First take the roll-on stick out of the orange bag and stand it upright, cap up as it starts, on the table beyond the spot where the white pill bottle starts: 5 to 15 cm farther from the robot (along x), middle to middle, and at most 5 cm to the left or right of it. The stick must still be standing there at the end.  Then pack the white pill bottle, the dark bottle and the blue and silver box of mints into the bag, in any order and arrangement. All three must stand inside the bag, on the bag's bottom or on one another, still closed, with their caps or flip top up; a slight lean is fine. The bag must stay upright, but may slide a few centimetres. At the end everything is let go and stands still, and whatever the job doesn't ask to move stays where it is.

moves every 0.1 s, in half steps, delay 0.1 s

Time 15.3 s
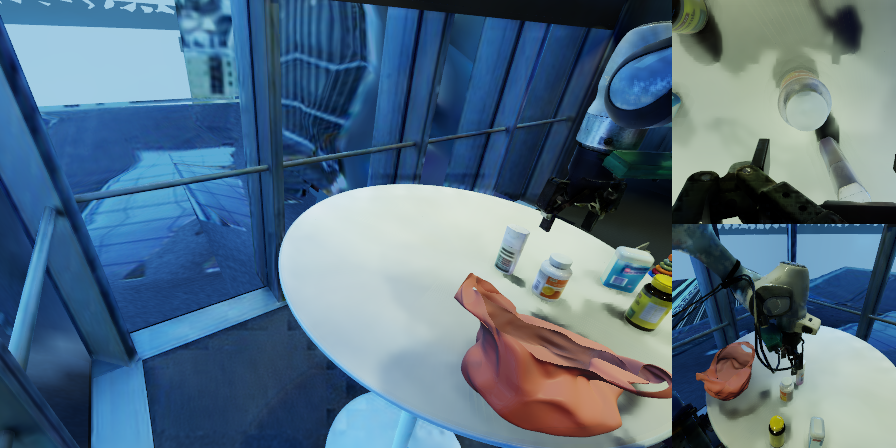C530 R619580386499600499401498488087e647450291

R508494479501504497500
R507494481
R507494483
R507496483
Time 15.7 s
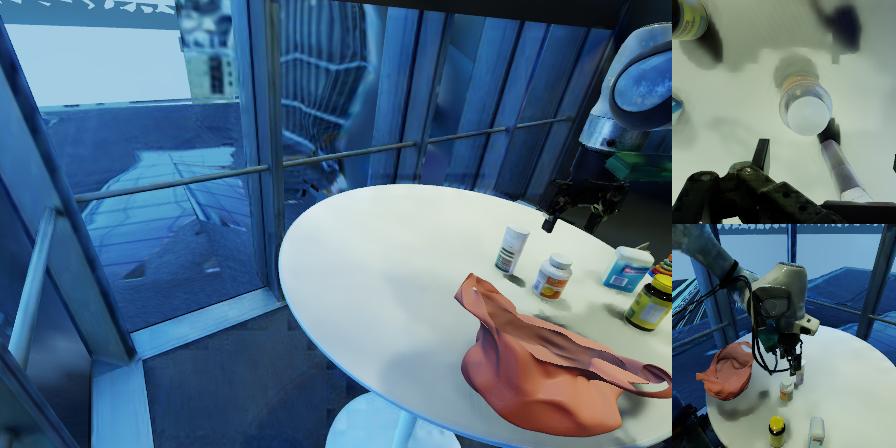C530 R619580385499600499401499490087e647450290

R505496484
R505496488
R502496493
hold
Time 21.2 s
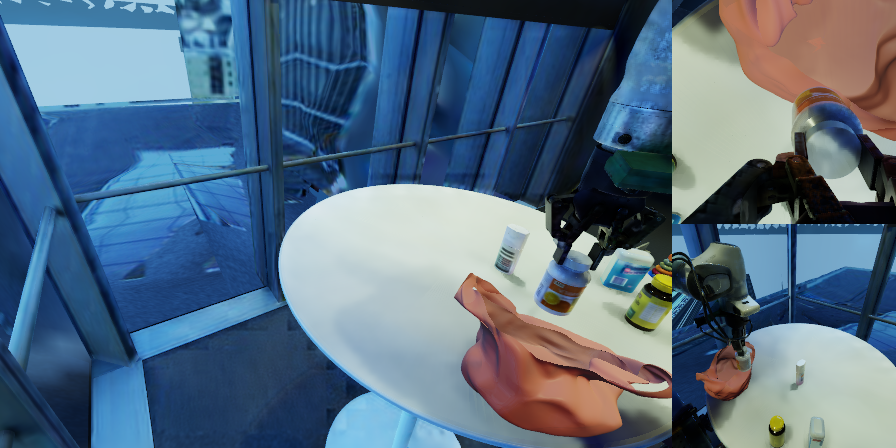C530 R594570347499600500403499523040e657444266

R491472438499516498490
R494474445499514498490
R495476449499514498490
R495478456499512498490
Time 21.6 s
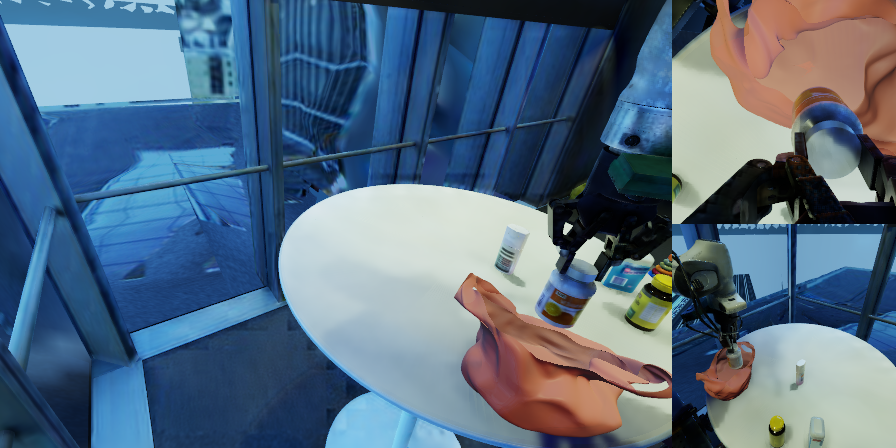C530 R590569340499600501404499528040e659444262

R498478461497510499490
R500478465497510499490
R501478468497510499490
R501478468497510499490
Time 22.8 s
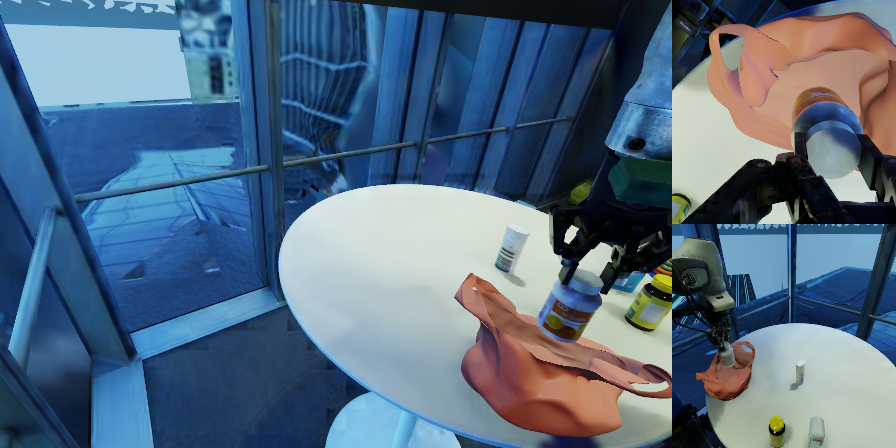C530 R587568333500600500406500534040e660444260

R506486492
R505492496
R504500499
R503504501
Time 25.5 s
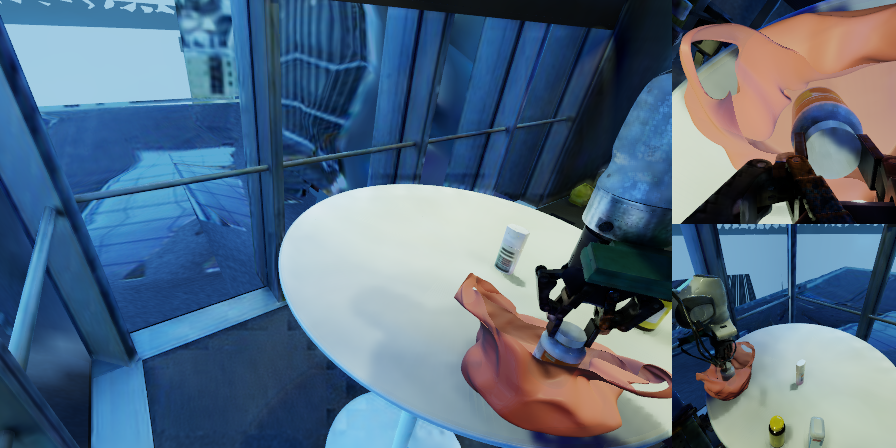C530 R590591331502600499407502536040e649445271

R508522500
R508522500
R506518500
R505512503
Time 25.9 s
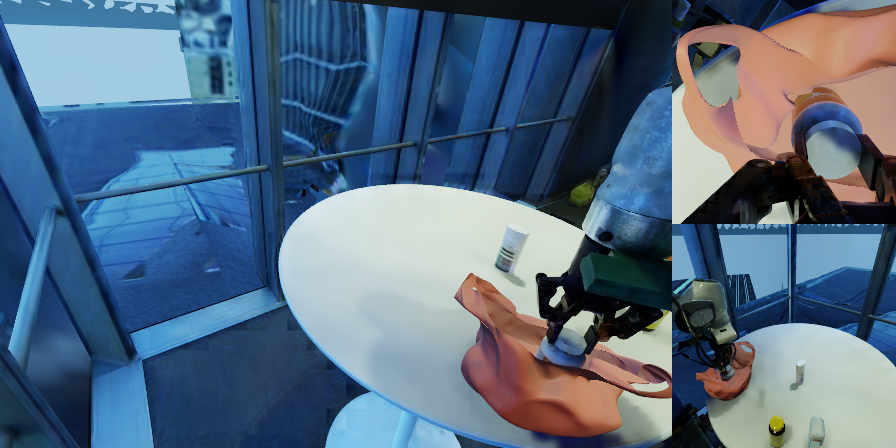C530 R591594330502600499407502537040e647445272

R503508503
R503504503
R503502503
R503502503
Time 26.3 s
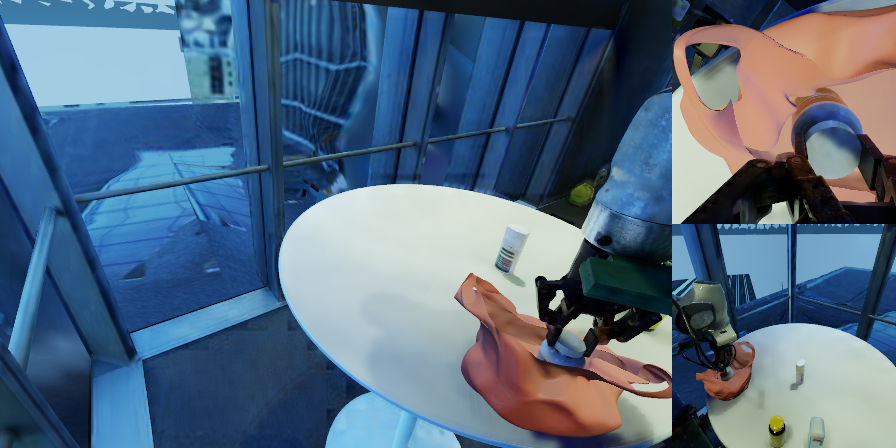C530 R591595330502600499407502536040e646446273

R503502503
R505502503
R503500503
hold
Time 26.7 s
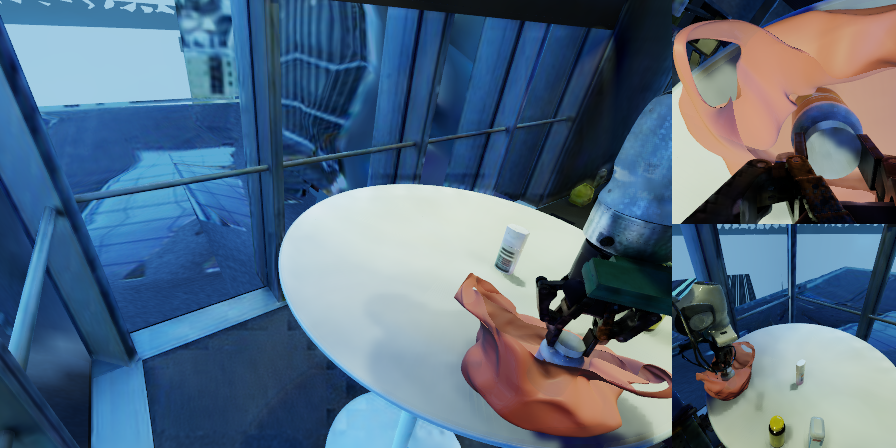C530 R591595331500600500406500535040e647446273

hold
hold
hold
hold
R499500496500500500514
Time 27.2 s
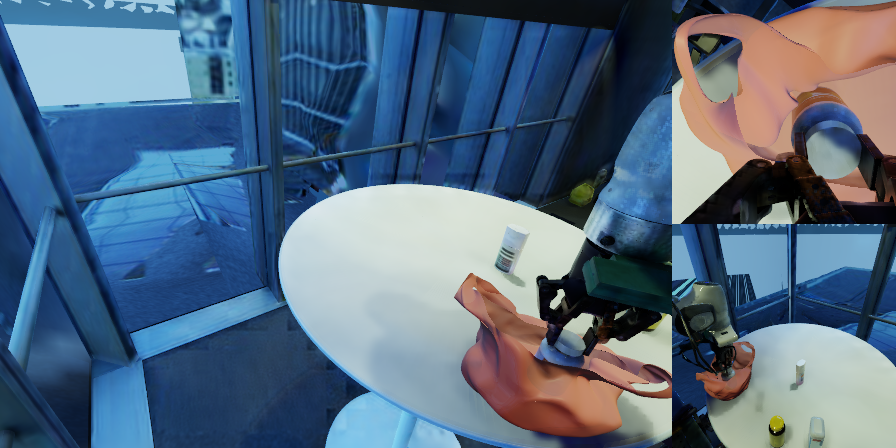C530 R592595331500600500406500535040e647446273

R499500496500500500513
R499500498500500500513
R499500498500500500507
hold
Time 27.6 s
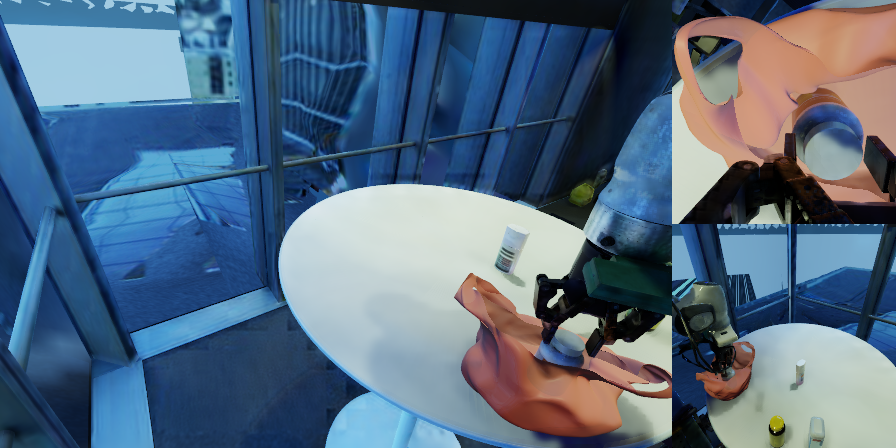C530 R592595331500600500406500535053e647446273

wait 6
R500468500
R500436500
R525414520500488500518
R552400538500476500518
R573414555499464498529
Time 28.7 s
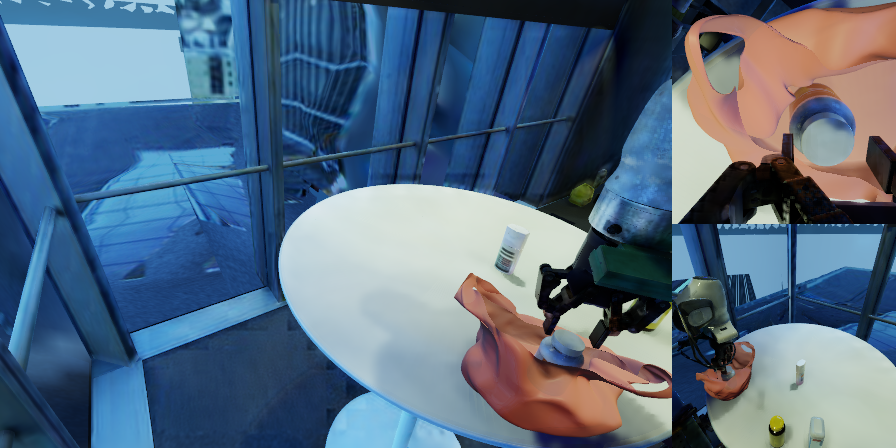C530 R592590332499600500406499533060e650445270

R588434563499458498520
R579458551499462496511
R576474550498460494505
R576482550498456494500
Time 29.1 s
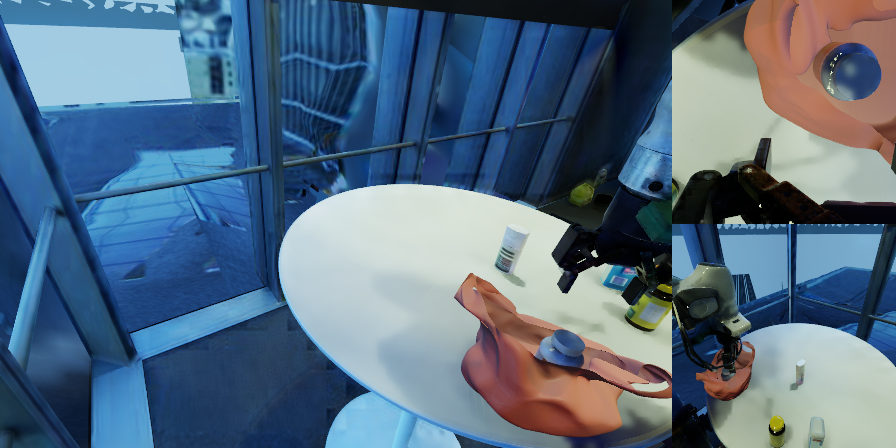C530 R602581341497600501401497516085e658444265

R568486544498460494500
R572486551498458494500
R576484556498456492500
R568484552498462492500
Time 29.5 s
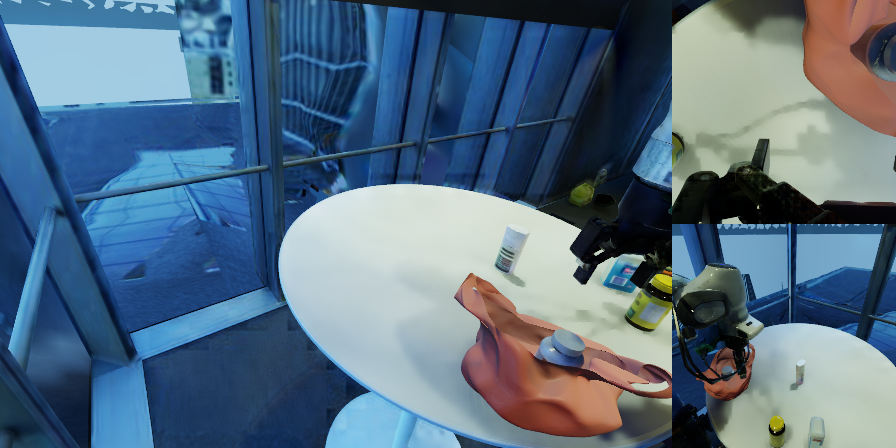C530 R611580347497600501400497497088e661444265

R572486557498460492500
R576490562498458492500
R568494557498460492500
R573496561498460492500
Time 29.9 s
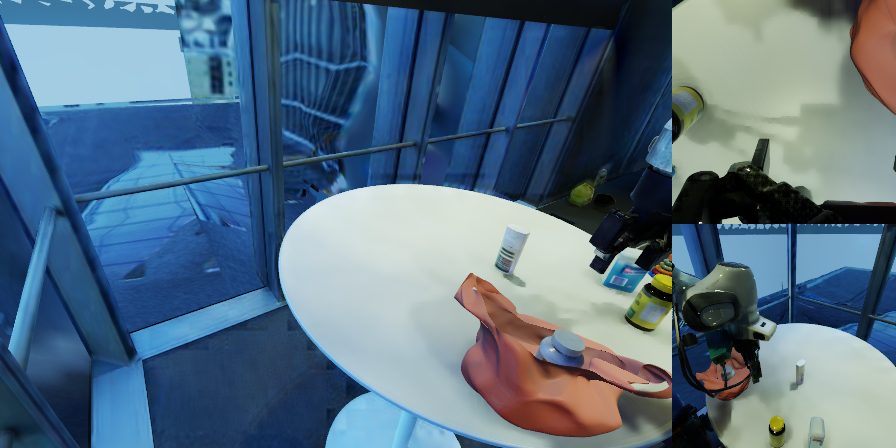C530 R621578354497600502402497478088e662444266

R576498564495456491500
R571500560495460491500
R574500565495460491500
R578502568497458490500
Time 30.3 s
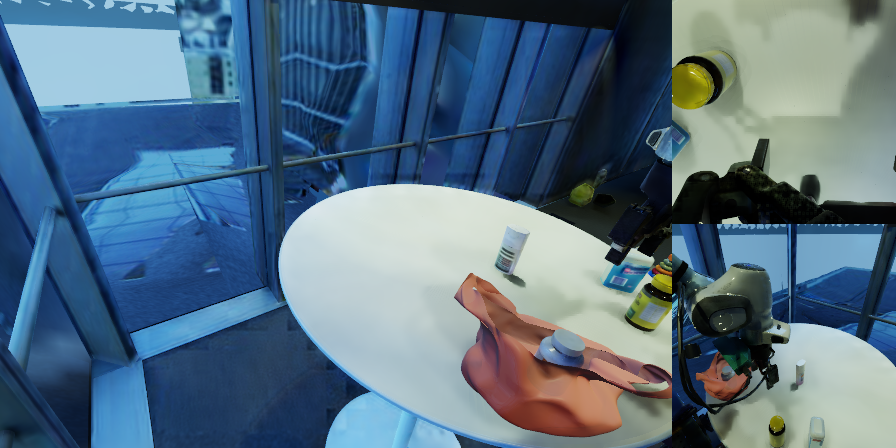C530 R630578362496600502408498460088e662444269

R569502560496462493500
R574502563496460493500
R577502566496458493500
R566502559494462494500
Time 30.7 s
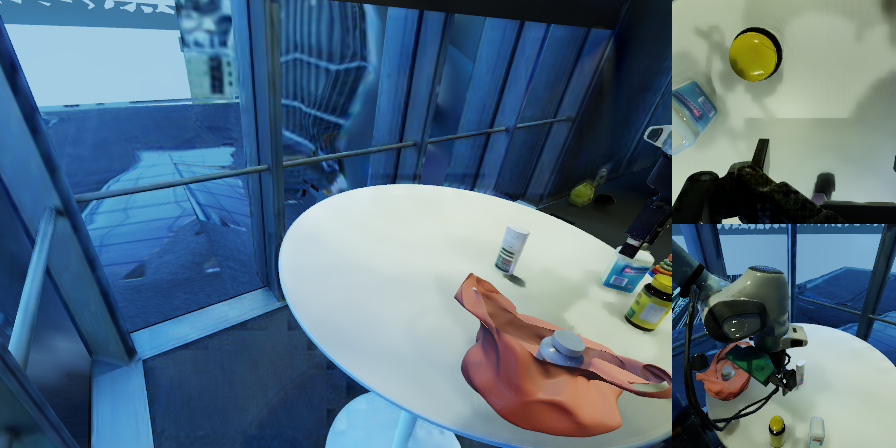C530 R640578370498600502418499443088e661444274

R570504564494462495500
R573504565494458495500
R565504562494462495500
R570504564494462494500
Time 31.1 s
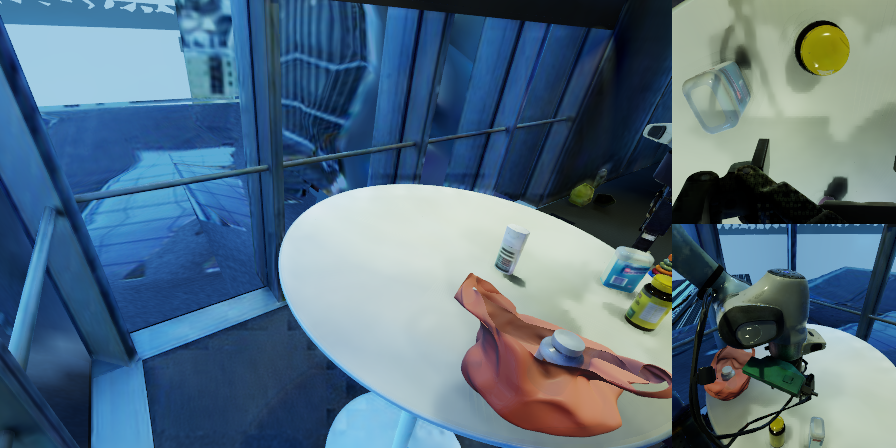C530 R648578376498600503429500430088e660445278

R568504563494462494500
R564504560494464495500
R548502546494474495500
R542502541494478495500
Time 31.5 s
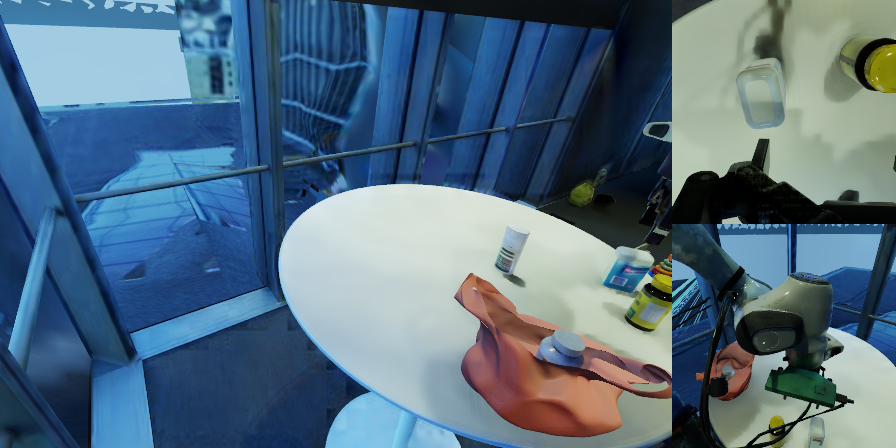C530 R658578385498600502444501417088e658447284

R536502535494480495500
R533500534495480497500
R533500532495482497500
R530500528495484497500
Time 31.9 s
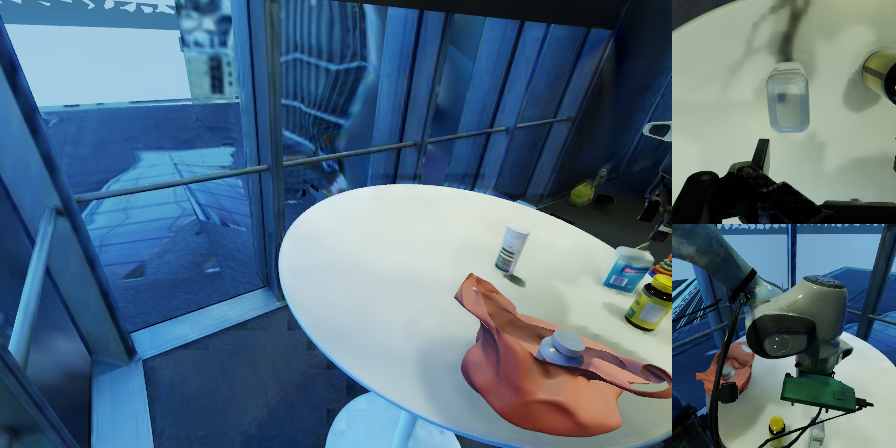C530 R662579388499600502452502412088e657448288

R527500525495486497500
R524500524495488497500
R524498522493488498500
R524498522493490498500
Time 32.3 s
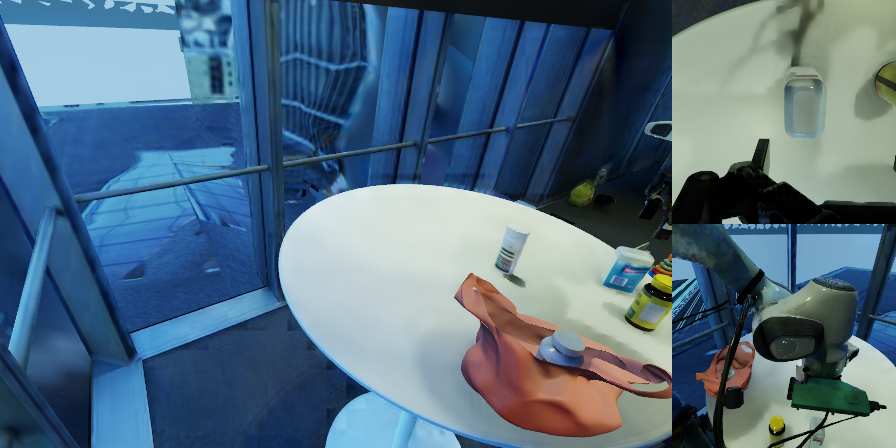C530 R665579391499600503458502409088e657449290

R519498519495492497500
R514500517495494497500
R508500512495496497500
R505500509495498497500
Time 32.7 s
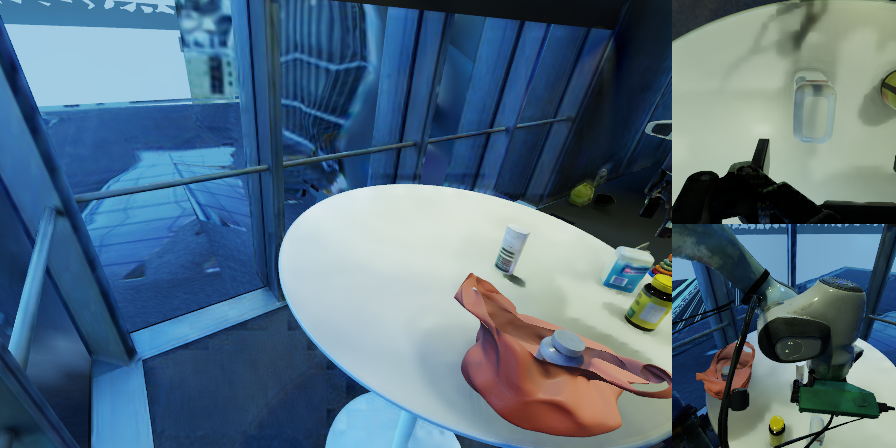C530 R667579392499600502460502408088e656449291

R505498509495498497500
R505498509
R505498509
R506500506
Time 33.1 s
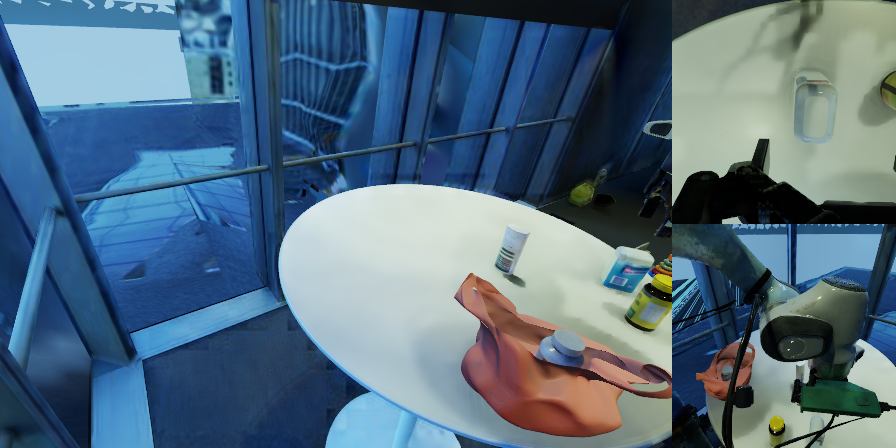C530 R667579393499600501461501408088e656450292

R506502505
R504502501
hold
hold
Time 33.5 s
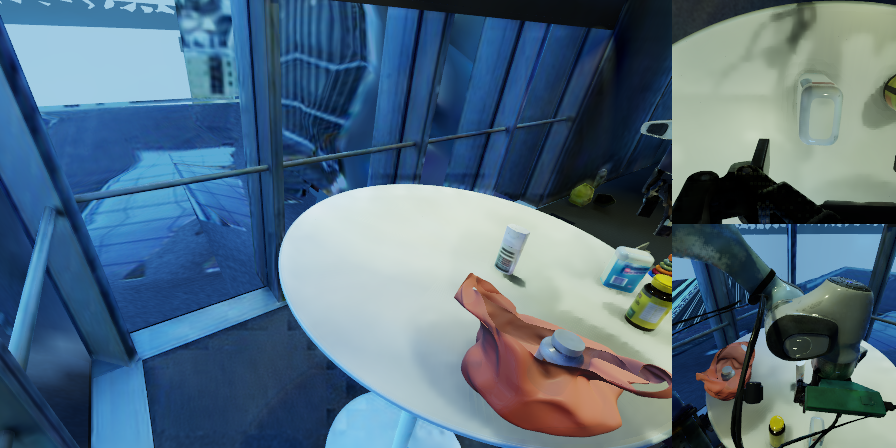C530 R668579394500600500461500408088e656450294

R497498497
R497498497
R497498497
R497498497
R499498496
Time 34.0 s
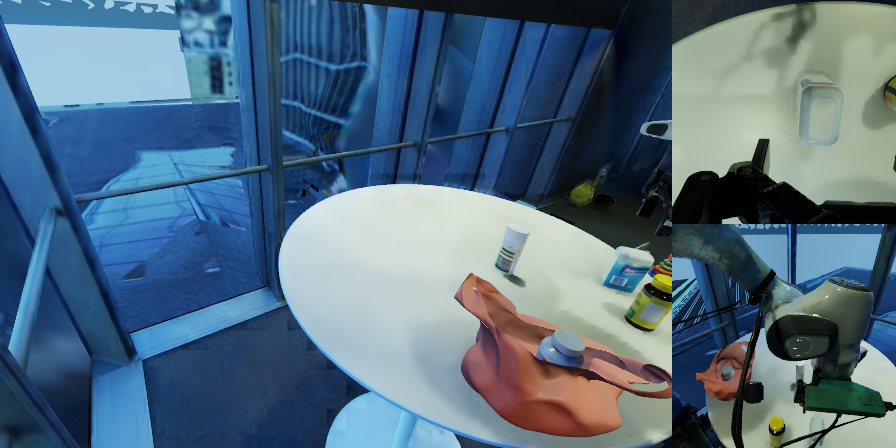C530 R668579394500600500461500408088e655450294

hold
R501498497
R502526499500502500491
R503554503500502500491
R503584503500502500485
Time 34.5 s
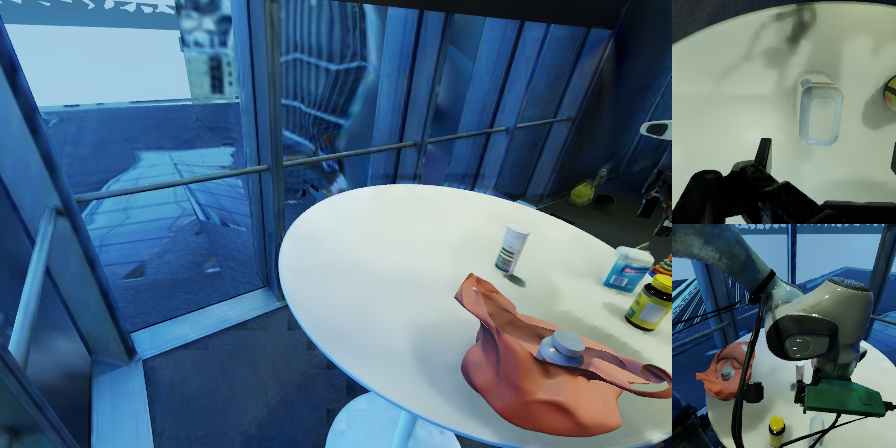C530 R668580394500600499461499408081e655451294

R502606508503502501492
R503606510504502499494
R504594505
R503578503
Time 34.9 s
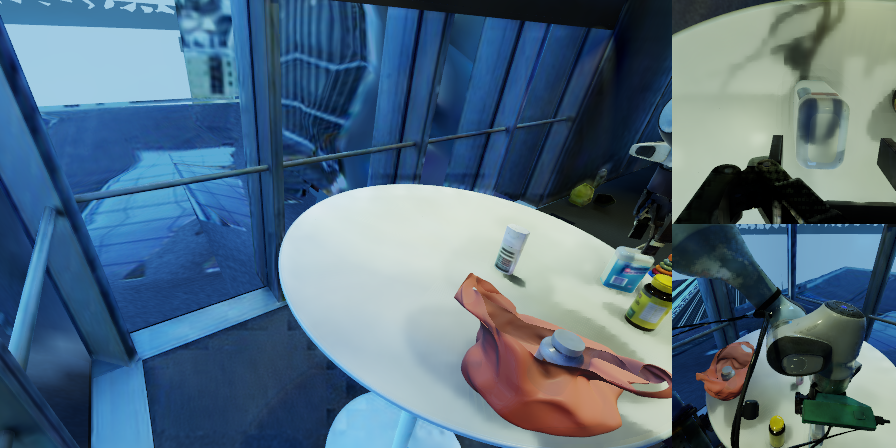C530 R668589393500600498461498408070e652454300

R503552503
R502530506
R502516508505500503460
R502508508506500505460
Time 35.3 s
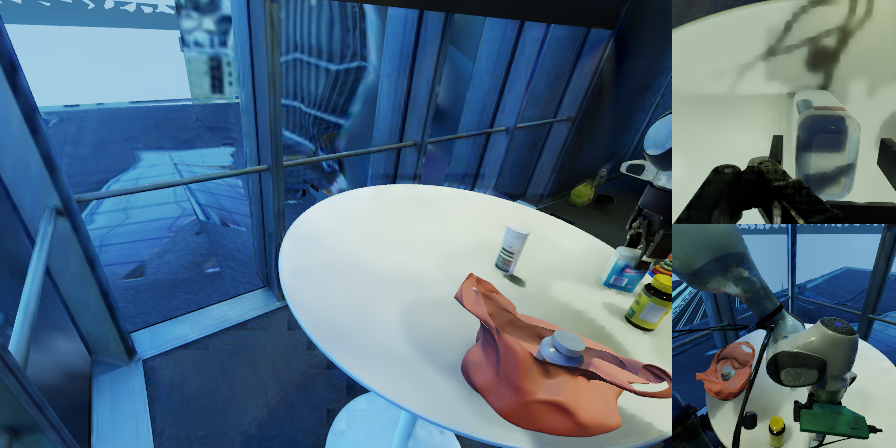C530 R668598392502600497460498408068e650457305

R500508508506502505460
R500508508506502505460
R502508506505502503460
R501508502503500501460
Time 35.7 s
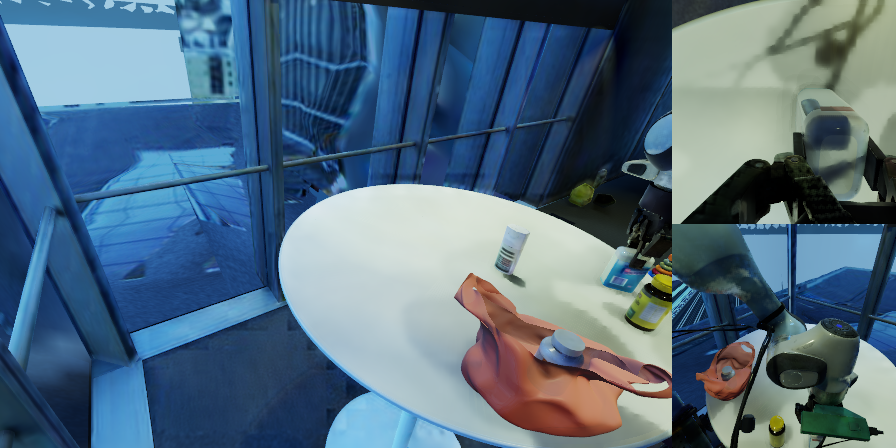C530 R668598393500600499460499408042e651457305

R500508500502500499460
R499508498500500500460
R499508496
R499508496
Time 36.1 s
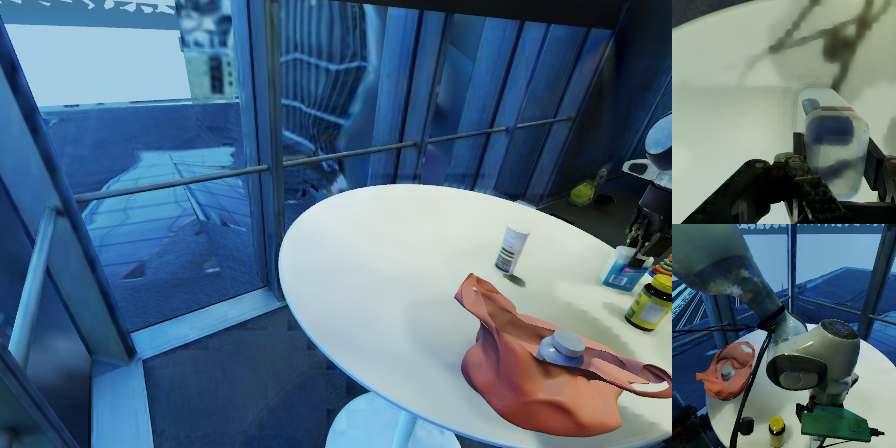C530 R668598394499600500460500408042e652457305

R499506496
R499506496
R499486496
R499466496
R491426490
R481386485
R451364463497494499490
R421356441497490499490
R431392440498492501490
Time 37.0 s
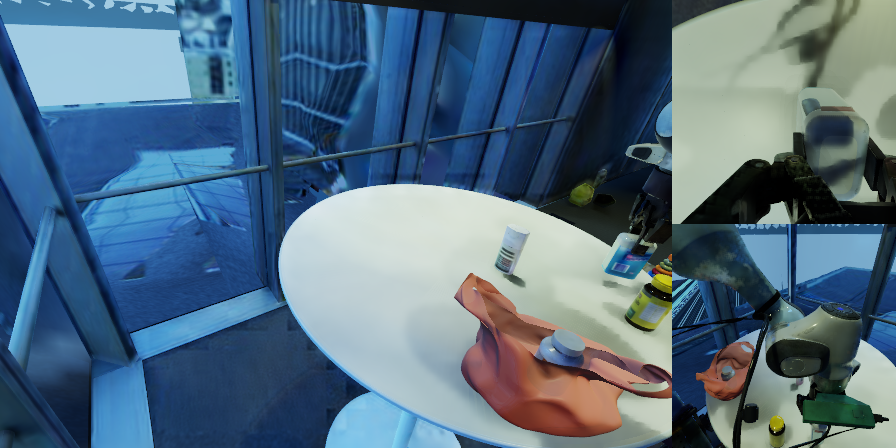C530 R665588394500600501463501407042e653453299

R431420431496492501490
R438444429496492499490
R436454430495492497490
R449462443494494495490
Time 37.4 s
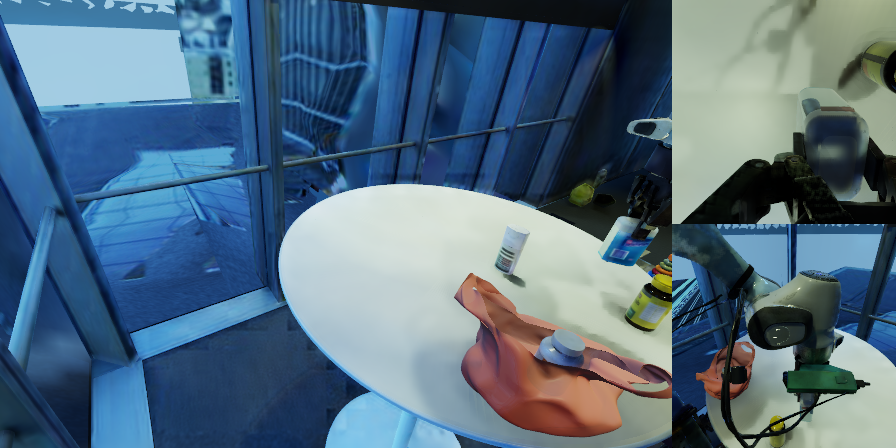C530 R654578388499600502468502405042e656448287

R442462442495494497490
R438460442495492497490
R430460436495492497490
R446464446497494497490
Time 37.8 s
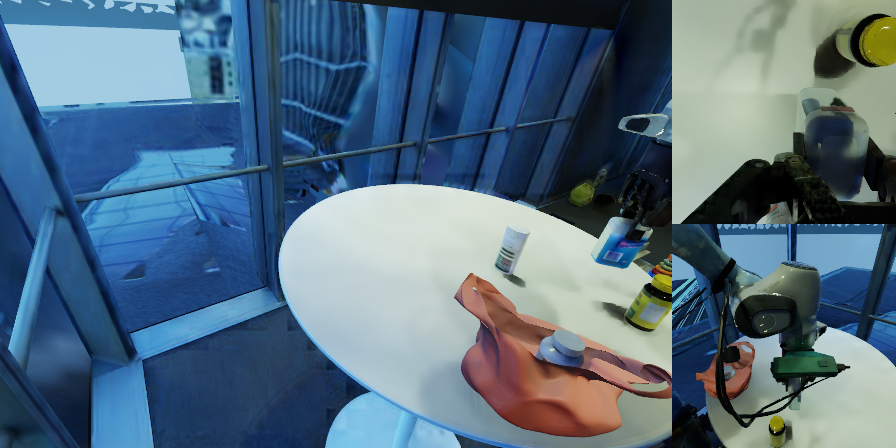C530 R644575382498600501474501404042e657446281

R445466444497494497490
R444468440496494495490
R434468437496492495490
R448470447496494495490
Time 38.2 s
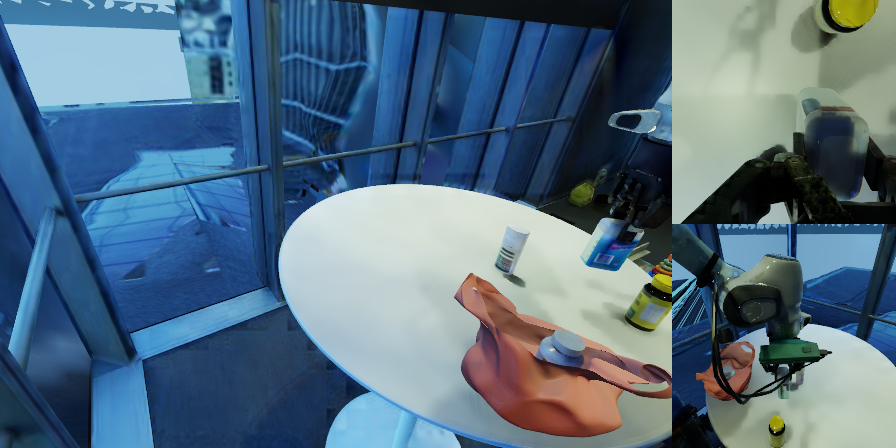C530 R633573376498600501479501402042e658445277

R446470446497494497490
R445472444497494497490
R437472438496492495490
R451474448498494494490
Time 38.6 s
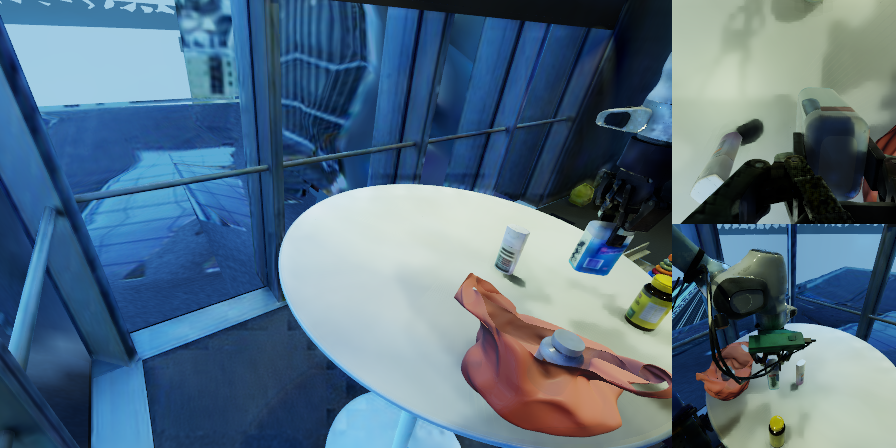C530 R623572370498600501484500401042e658444273

R446476448498494494490
R446476446498494494490
R438478442498492494490
R453478450498494494490
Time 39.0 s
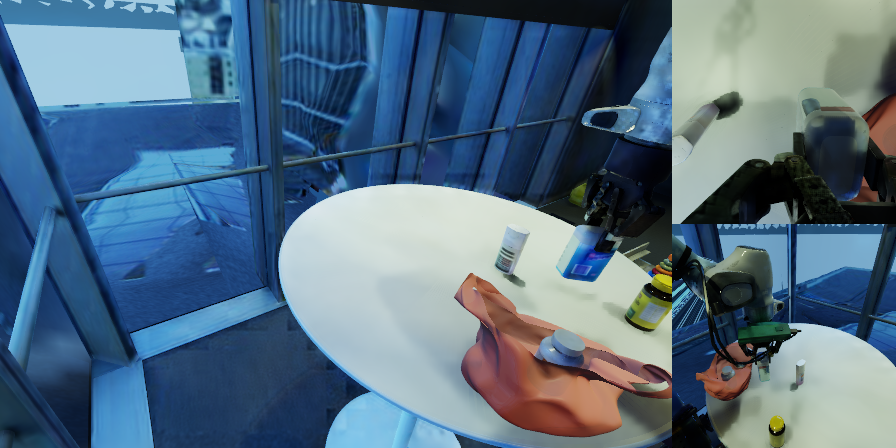C530 R613571364498600501489501401042e658444271

R449478449498494494490
R446478448498494494490
R437478444496492495490
R452480452497496497490
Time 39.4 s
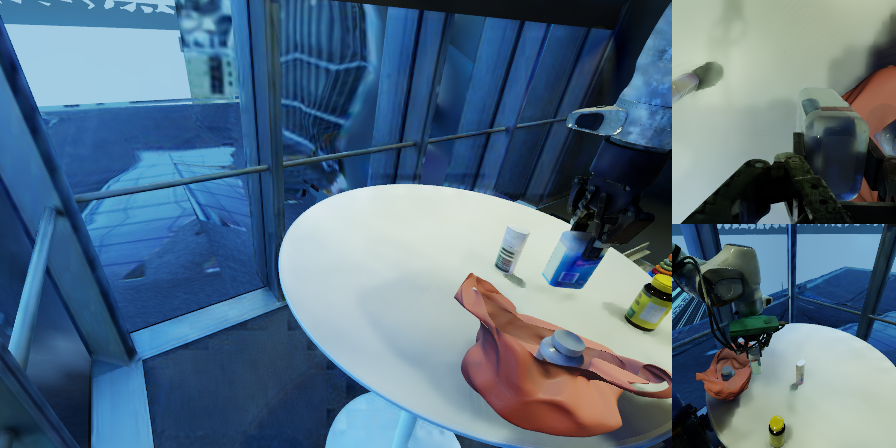C530 R603570358498600501495501400042e657444269

R447480451497496497490
R442480449497496497490
R435480447497494497490
R443480453
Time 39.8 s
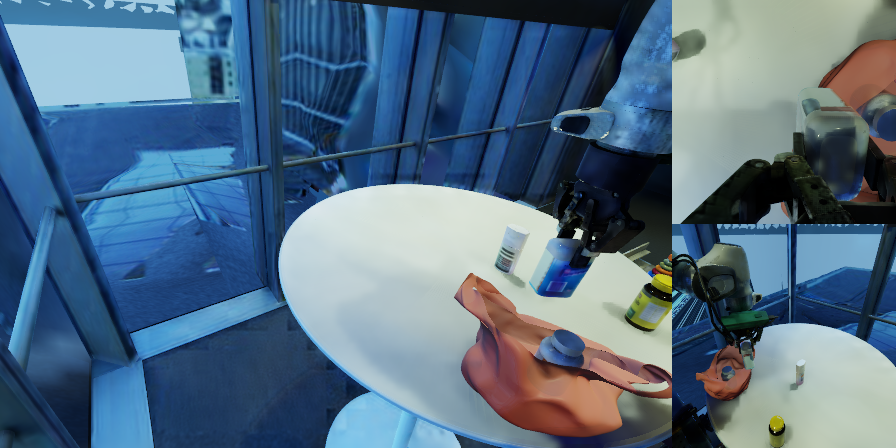C530 R594571351499600501501501400042e656444268

R448480460497496497490
R455480468
R459480475497500497490
R464480478
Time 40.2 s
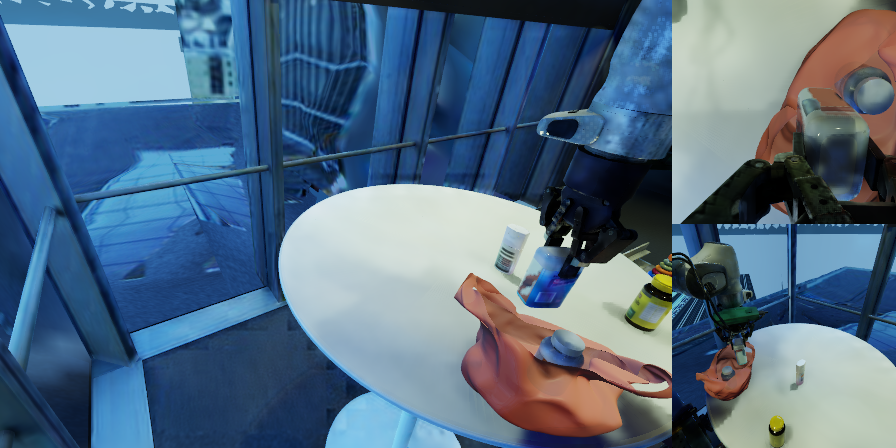C530 R587570346499600501505501400042e655444267

R469482480497500497490
R474484485
R477486486496502495490
R477486488496502495490
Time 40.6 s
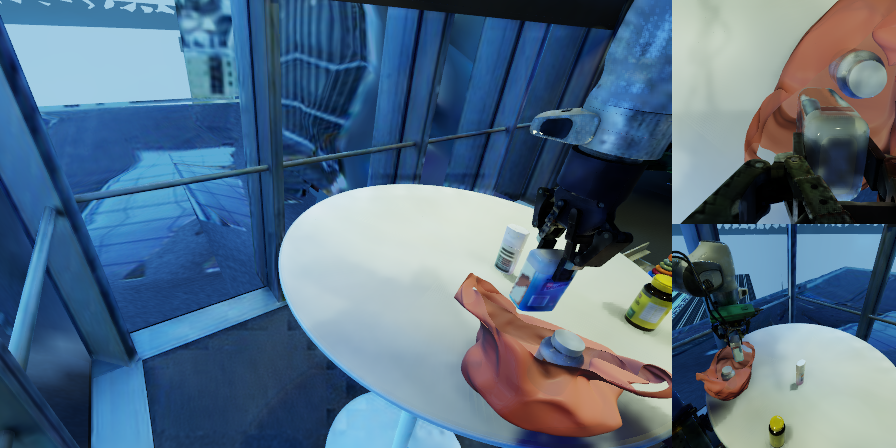C530 R582570343498600502508502400042e654444267

R477486488496502495490
R477488488496502495490
R482488491494504495490
R487488493494506495490
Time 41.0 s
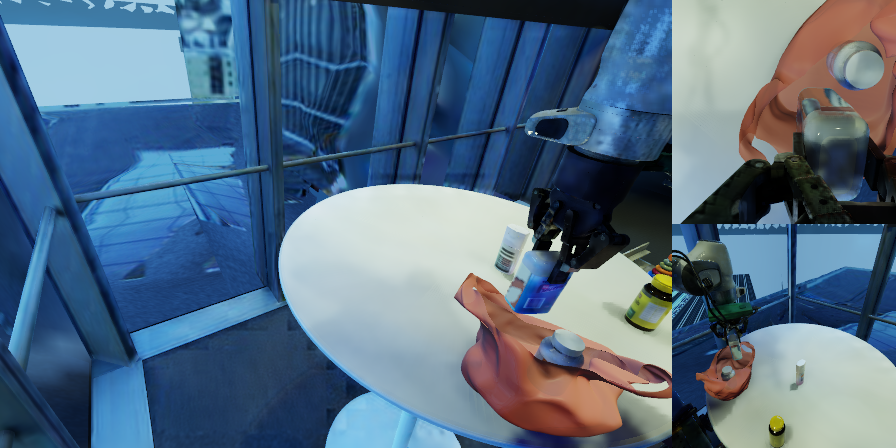C530 R579570341498600502510502400042e653444267

R491488497494506495490
R493488498496506495490
R495486497496506495490
R495486497496506495490
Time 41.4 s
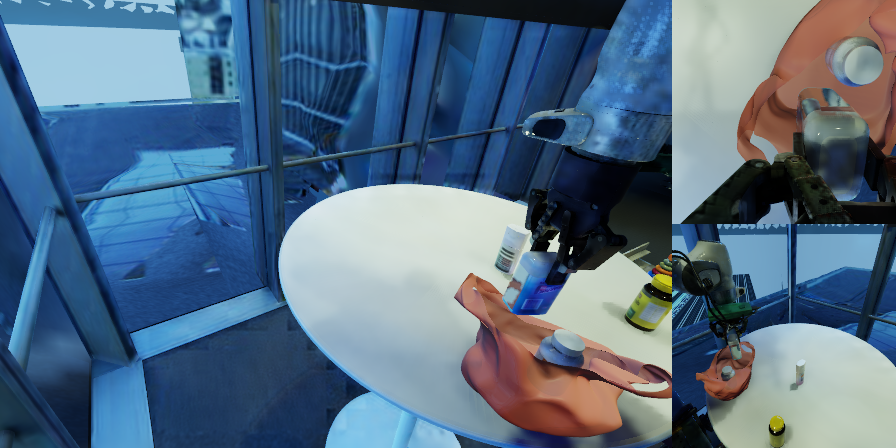C530 R579570341498600501509502400042e653444267

R496488499496504495490
R498492501
R503498503
R506502505
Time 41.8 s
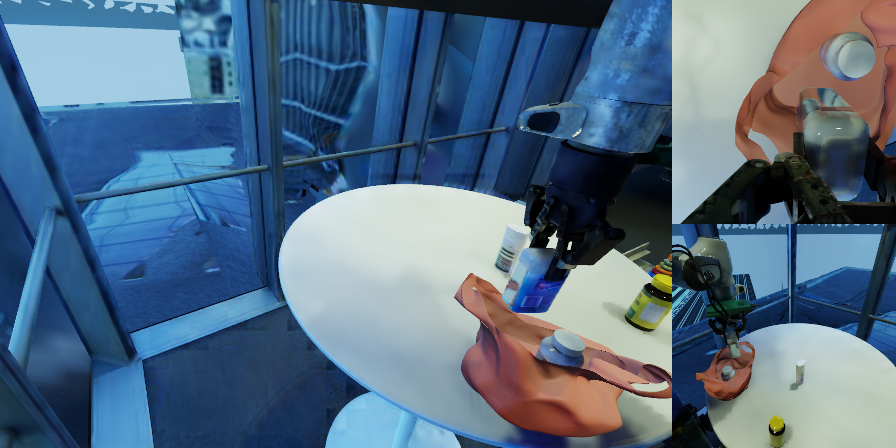C530 R577568340499600500507500400042e653444267

R507504502
R504502501
hold
hold
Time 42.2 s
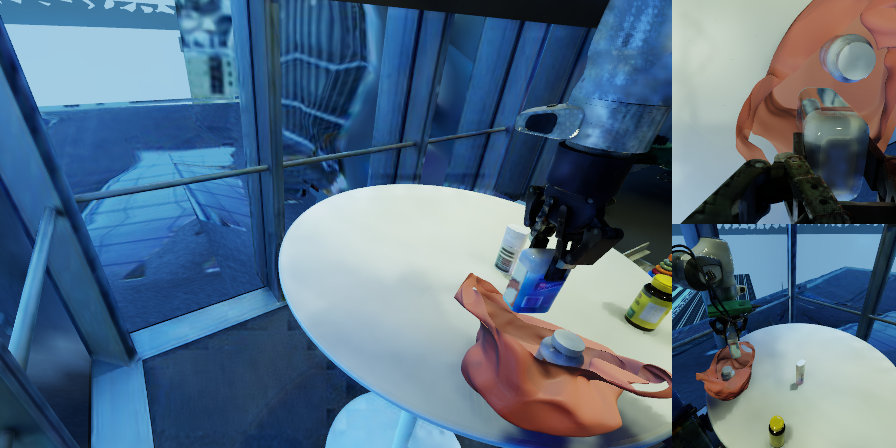C530 R578568341500600499506499400042e652444268

hold
hold
hold
R501518502
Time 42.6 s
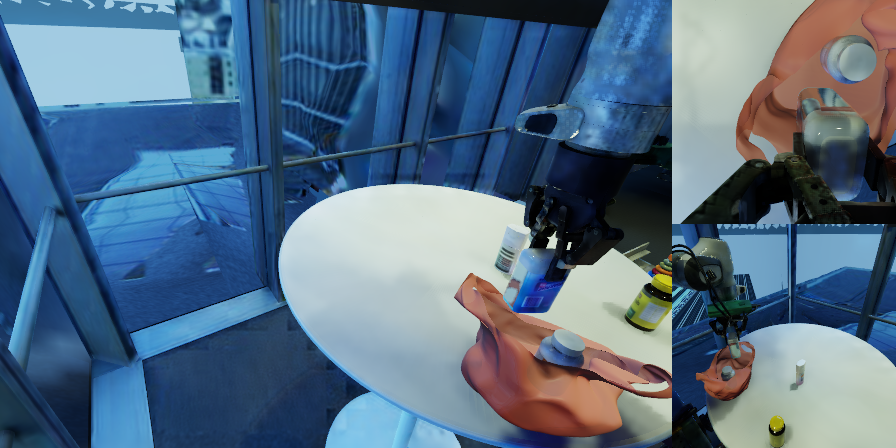C530 R578568341500600499507499400042e652444268

R497538503
R497566503
R495588504
R495604504
R494604502
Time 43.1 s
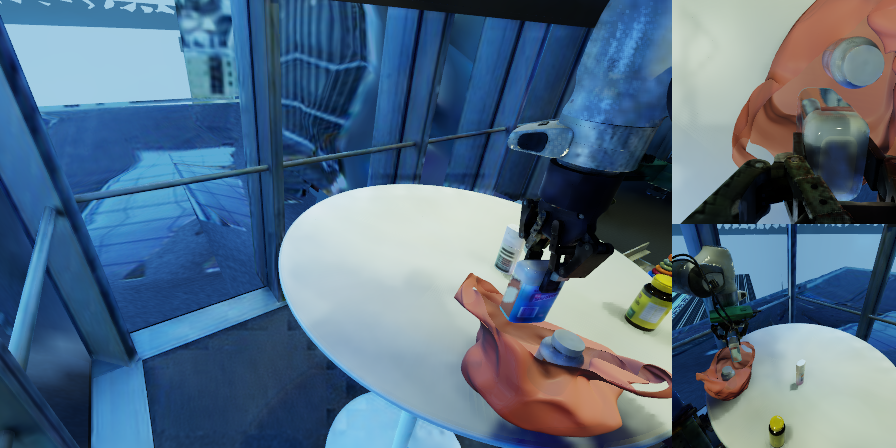C530 R578575341502600499507499400042e649445271

R494580502
R495568504
R493556504
R493550504502500506490
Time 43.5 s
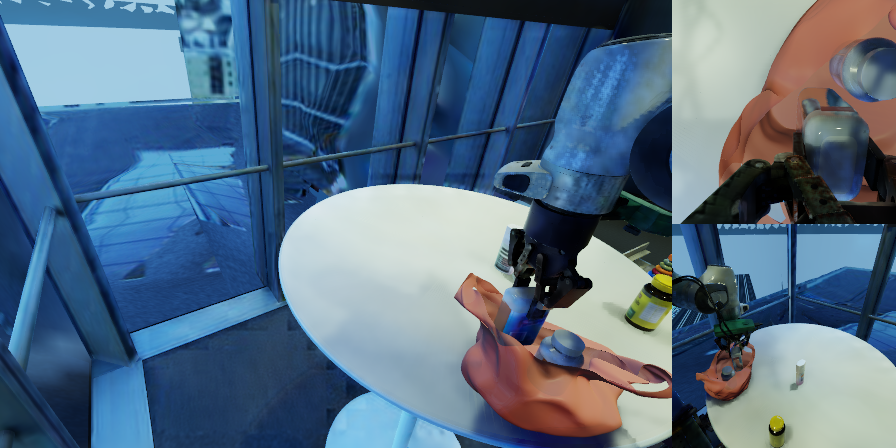C530 R578587341503600499507499400042e642447277

R493546504502500506490
R494542502502500506490
R496536499502500506490
R497532497502500506490
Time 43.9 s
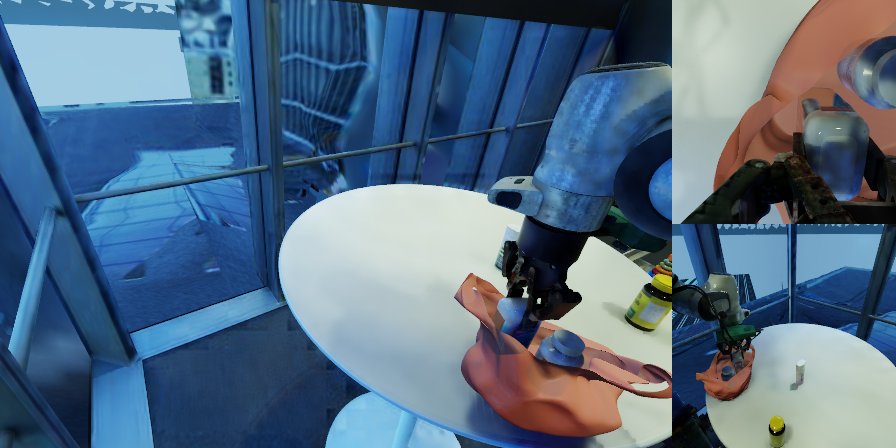C530 R578593342503600499507499400042e638449280

R496528495500500506490
R498526494500500506490
R498526494500500506490
R498522492500500506490
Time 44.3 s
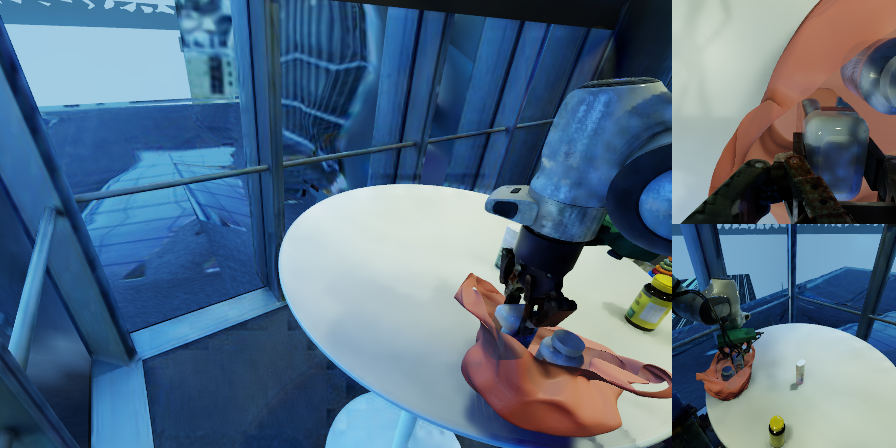C530 R578596342503600500507499400042e636450282

R498516492500500506490
R498512492500500506490
R496508493500500508490
R496506495500500508490
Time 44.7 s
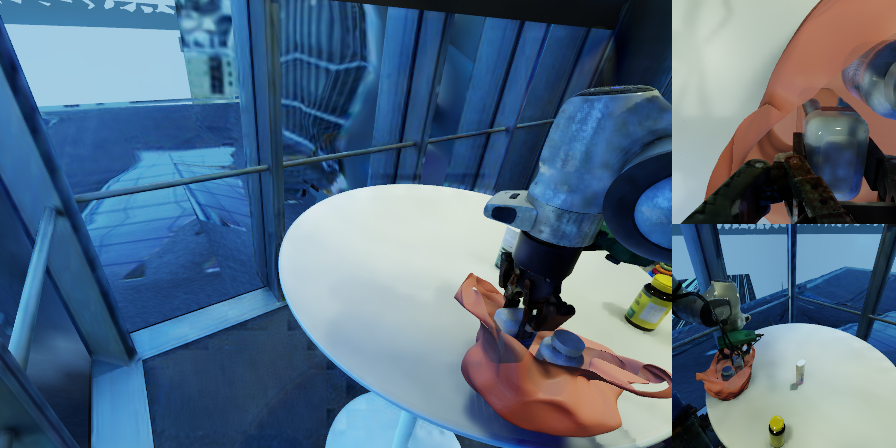C530 R579598342503600499507499400042e635451283

R496506493500500508490
R500506494
R502506493
R505504494
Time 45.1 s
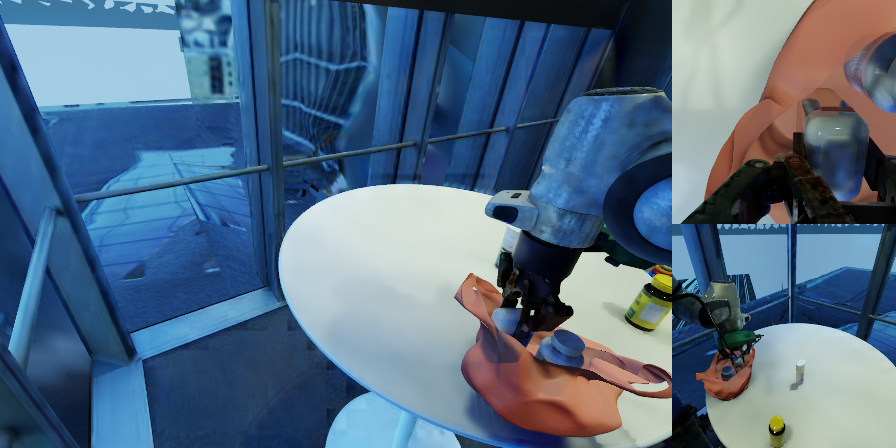C530 R577598342500600500507500400042e635451283

R505504494
R505504494
R505504494
R505502494
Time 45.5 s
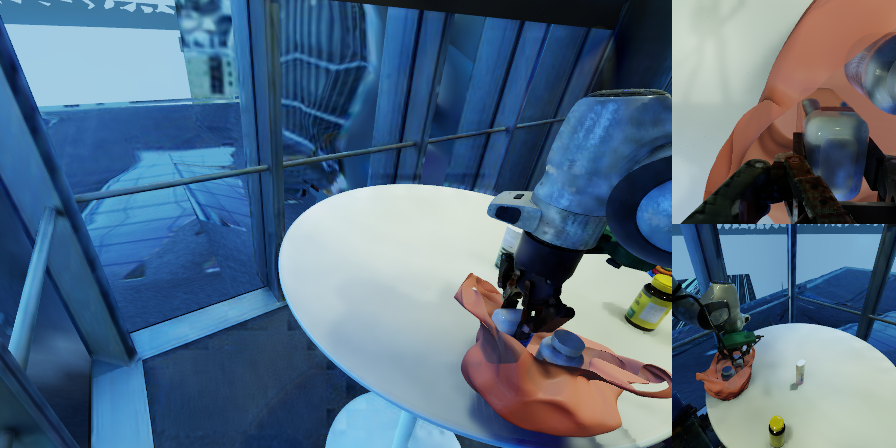C530 R578598342499600500507500400042e635451283

R505502494
R505502496
R503502497
R503502497
R504502499
R504502499
R504502499
R504502499
R504502499
R504502499
R504502499
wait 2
R504502499499500498514
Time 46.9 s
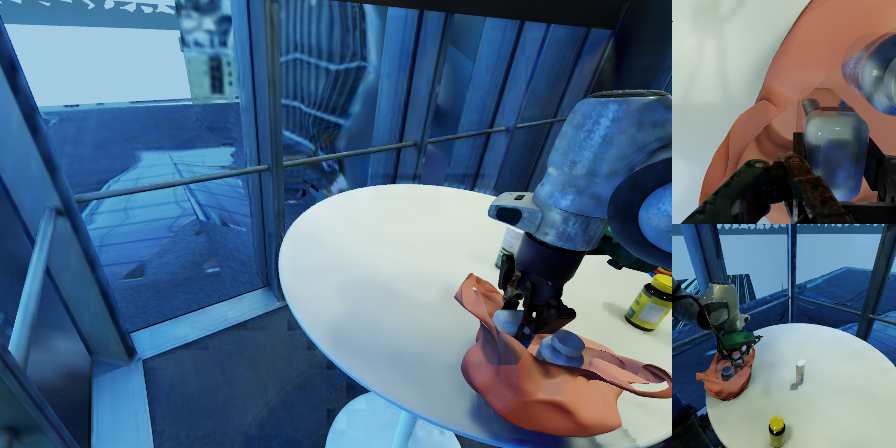C530 R578598341499600500507500400042e636451283

R504502499499500498513
R504502499499500498513
R499498504499500498507
R491492511
